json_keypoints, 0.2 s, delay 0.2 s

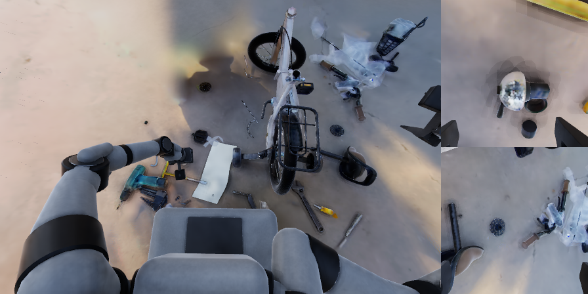R 380 -531 532, 69 11 -71, 67 -44 59, 89. L 435 163 71, 17 1 -99, -10 99 -1, 64. Camera 89 -34 933, 43 1 -90, 0 -100 -1
{"right": {"points": [296.3, -543.8, 617.3, 342.8, -506.8, 499.6, 416.5, -554.8, 564.4]}, "left": {"points": [414.7, 161.5, 189.4, 430.4, 204.5, 70.8, 438.9, 120.7, 71.4]}}

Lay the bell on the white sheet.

{"right": {"points": [296.3, -543.8, 617.3, 342.7, -506.7, 499.6, 416.5, -554.6, 564.2]}, "left": {"points": [426.0, 173.9, 180.9, 443.9, 218.5, 62.9, 452.1, 132.9, 63.1]}}
